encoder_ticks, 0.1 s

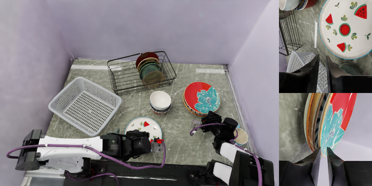R joints -16 69 8 32 -29 -102, 311 -339 69, 86 26 -43, 42 8 90, 14. L joints -81 70 51 -36 -35 23, 149 55 155, 64 -37 -67, -75 -10 -66, 16. Camera -122 24 903, 55 3 -83, 5 -100 -1
1866,2828,2137,2408,1717,885,14,1123,2843,2627,1636,1644,2307,16

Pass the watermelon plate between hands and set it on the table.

1879,2830,2136,2414,1725,891,14,1332,2953,2803,1601,1834,2196,16
